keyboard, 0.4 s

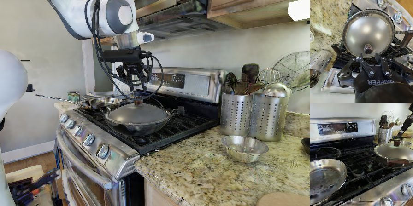R -67 88 675, 13 93 34, -94 1 35, 52. Camera 297, 0 21 98, 100 0 0

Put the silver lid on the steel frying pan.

> d4 f37 w14 z36
